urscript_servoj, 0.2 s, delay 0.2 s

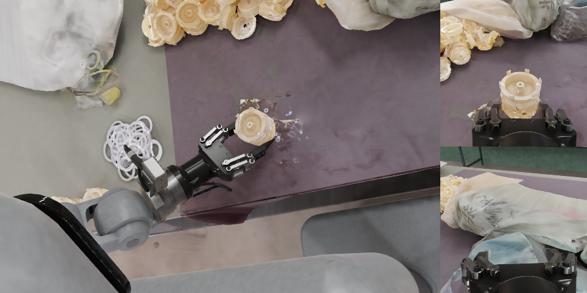R joints -132 53 109 122 50 -34 -52, 293 -454 224, 75 29 -59, 35 -94 -2, 88. L joints 131 20 -45 -128 -61 -13 -10, 334 109 40, 47 -67 -57, -82 -58 0, 58. Camera 79 -221 848, 26 44 -86, -12 -87 -48
servoj([-2.3009, 0.9261, 1.9020, 2.1287, 0.8719, -0.5895, -0.9028]) # right
rq_move(0) # right
servoj([2.2838, 0.3430, -0.7830, -2.2364, -1.0659, -0.2266, -0.1832]) # left
rq_move(87) # left

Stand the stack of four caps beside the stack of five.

servoj([2.2214, 0.2186, -0.6933, -2.2606, -1.0138, -0.2023, -0.2014]) # left
rq_move(101) # left
